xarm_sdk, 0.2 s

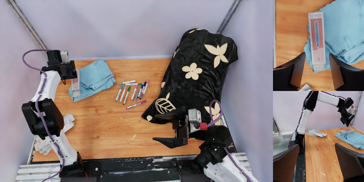R 127 -67 336, 14 96 24, 99 -14 -1, 81. L 505 405 135, 61 10 -78, 16 -99 0, 58. Camera -34 21 902, 49 -2 -87, -2 -100 1
right.set_servo_cartesian([126.5, -67.4, 335.9, -1.6, -76.1, -96.7])
right.set_gripper_position(784)
left.set_servo_cartesian([505.3, 404.8, 134.8, 179.8, -38.3, 9.2])
left.set_gripper_position(564)

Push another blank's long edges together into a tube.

right.set_gripper_position(791)
left.set_servo_cartesian([415.3, 414.9, 155.1, 182.5, -30.9, -8.3])
left.set_gripper_position(850)
